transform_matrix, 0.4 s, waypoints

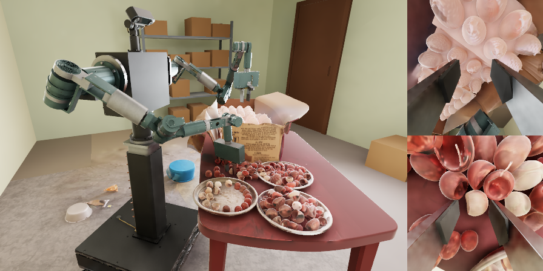R 453 70 23, 8 12 -99, 92 -40 3, 39. L 450 374 327, 0 0 -100, -58 -82 0, 40. Camera 672 -925 578, -32 88 -34, 94 34 0
right matrix: 0.393 0.916 0.084 0.453 0.909 -0.401 0.115 0.070 0.139 0.031 -0.990 0.023; gripper: 0.039
left matrix: 0.817 -0.577 -0.003 0.450 -0.577 -0.817 0.001 0.374 -0.002 0.001 -1.000 0.327; gripper: 0.040

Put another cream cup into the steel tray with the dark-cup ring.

right matrix: 0.393 0.916 0.085 0.453 0.909 -0.400 0.115 0.070 0.140 0.032 -0.990 0.023; gripper: 0.029
left matrix: 0.817 -0.577 -0.002 0.450 -0.577 -0.817 0.000 0.374 -0.002 0.001 -1.000 0.327
